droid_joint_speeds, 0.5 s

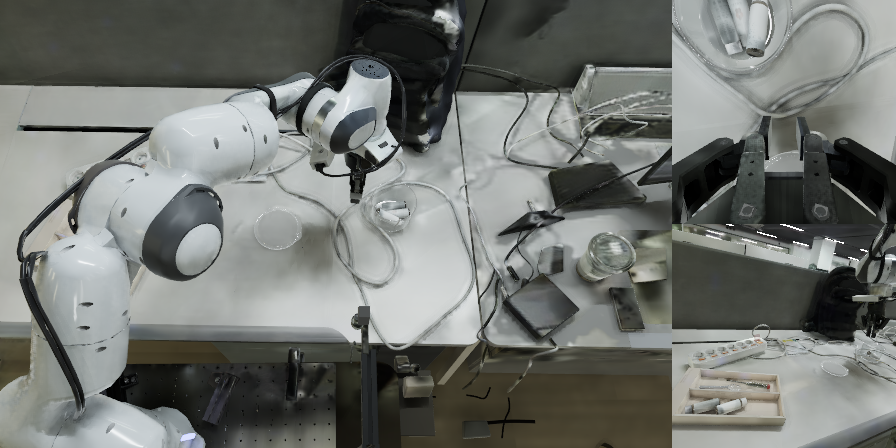R joints -19 42 -21 -86 11 115 53, 524 -407 152, -20 4 -98, -97 10 20, 26. Camera -40 -352 1150, 44 -1 -90, 0 -100 1

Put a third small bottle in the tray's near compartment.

[-0.23, 0.48, 0.01, 0.79, 0.03, -0.31, -0.01, 0.70]
